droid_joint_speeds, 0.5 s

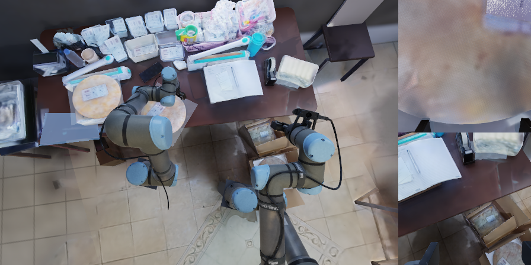R joints -73 -53 -112 -79 83 15, 365 -345 415, 47 -1 -88, -1 -100 1, 88. L joints -79 -111 -118 -40 89 209, 530 237 5, 0 0 -100, 33 94 0, 88. Camera 81 -27 1258, 19 5 -98, 24 -97 0

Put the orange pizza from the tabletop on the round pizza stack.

[0.00, 0.00, 0.00, 0.00, 0.00, 0.00, 0.00, 0.06, 0.10, -0.16, 0.05, 0.00, 0.06, 0.00]
